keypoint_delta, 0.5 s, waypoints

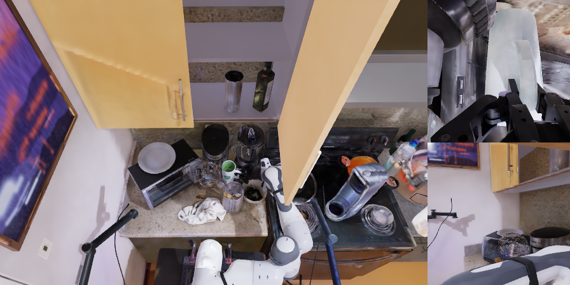R 139 1375 831, -84 46 30, -33 1 -94, 14. Camera 1528, 0 79 61, 100 0 0

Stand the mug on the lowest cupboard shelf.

R514448455518497528519496558
